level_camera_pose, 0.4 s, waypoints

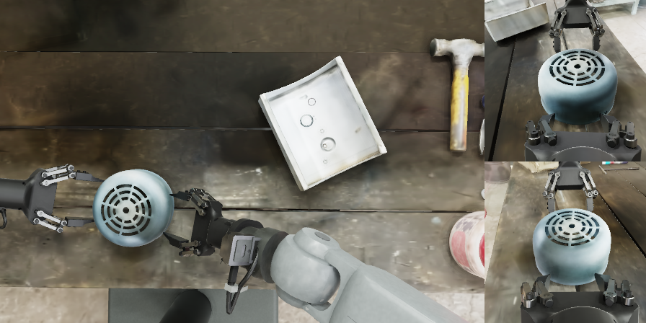R -159 774 -63, -75 65 16, 17 -5 98, 71. L -292 773 -37, 75 65 -10, -17 5 -98, 71. Camera 804, -4 100 4, 100 4 0
R460693234425565516517495598071 L427693241575565490483505402071

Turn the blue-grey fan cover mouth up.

R460678234424554535517464592071 L429681241580560508483535408071
